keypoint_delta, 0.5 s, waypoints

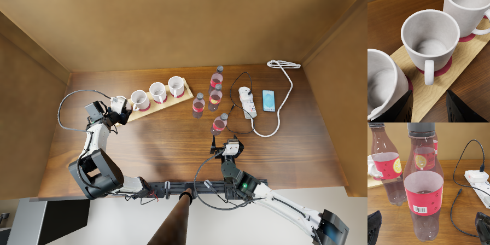R 165 713 183, -2 20 98, 100 1 2, 93. L -329 755 350, 30 67 68, 92 0 -40, 32. Camera 879, -3 94 34, 100 4 0

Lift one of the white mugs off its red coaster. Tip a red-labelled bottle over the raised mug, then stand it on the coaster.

R502514555479509490488504507 L520542537489503505495505496
